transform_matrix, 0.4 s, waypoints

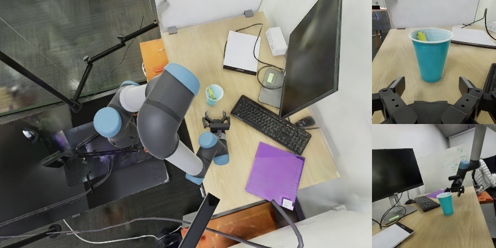R 506 -44 73, 29 89 -34, 95 -31 0, 85. Camera 235 -334 1093, 9 26 -96, 94 -33 0
matrix: 0.103 0.951 0.292 0.506 0.327 -0.310 0.893 -0.044 0.939 0.003 -0.343 0.073; gripper: 0.085

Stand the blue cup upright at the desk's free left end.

matrix: 0.105 0.952 0.288 0.526 0.324 -0.306 0.895 0.025 0.940 0.000 -0.340 0.047
